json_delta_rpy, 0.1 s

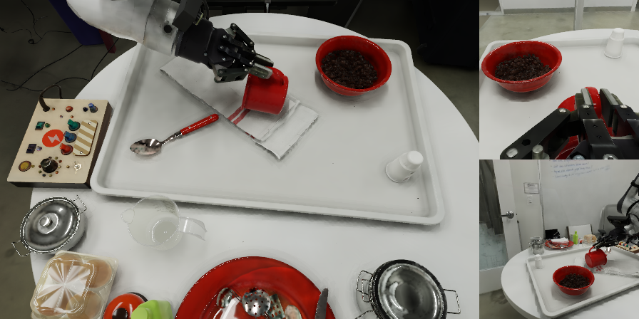R 540 44 123, 18 92 -34, 98 -19 -1, 12. Camera 952 -8 557, -45 1 -89, 1 100 0

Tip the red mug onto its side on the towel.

{"arm": {"rotation": {"roll": -0.2, "pitch": 0.0, "yaw": 0.1}, "grip": 0.00}}
